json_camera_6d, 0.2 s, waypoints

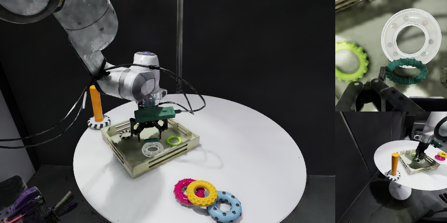R -72 111 862, -1 87 49, -97 12 -22, 79. Camera 548, -1 -87 -49
{"arm": {"position": [-0.072, 0.111, 0.862], "rotation": [0.251, 0.480, -0.840, -0.968, 0.119, -0.221], "gripper": 0.079}}

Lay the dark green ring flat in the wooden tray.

{"arm": {"position": [-0.065, 0.120, 0.874], "rotation": [0.251, 0.482, -0.839, -0.968, 0.133, -0.213], "gripper": 0.080}}
